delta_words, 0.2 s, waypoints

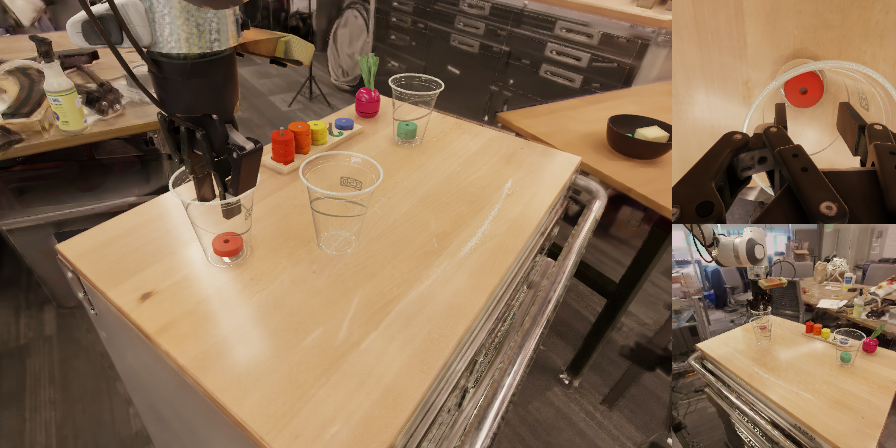R -122 270 381, 0 100 0, 78 0 -62, 41. Camera 348, 2 62 79, 100 -4 0

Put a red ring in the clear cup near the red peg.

R right 2 up 3 tipaway 0 open 1
